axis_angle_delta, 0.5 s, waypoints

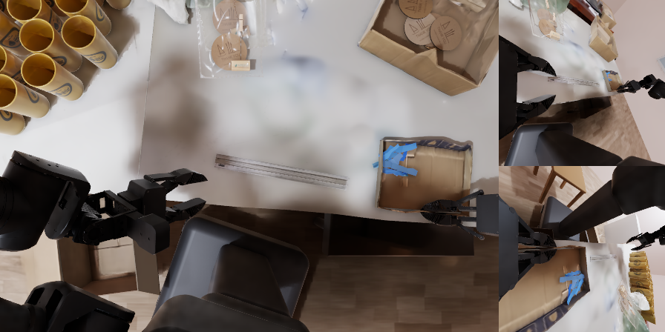R 337 -314 25, -26 74 -62, 97 22 -14, 3. L 220 181 97, 42 -62 -66, -91 -24 -35, 44. Camera 265 124 851, 5 -3 -100, 33 -94 4

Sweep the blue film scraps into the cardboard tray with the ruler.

right position: 0.1 0.1 -0.1; rotation: 0.67 -0.66 0.32 0.1; gripper: 2.0
left position: 0.0 0.0 0.1; rotation: 0.86 0.16 -0.49 0.2; gripper: 4.5
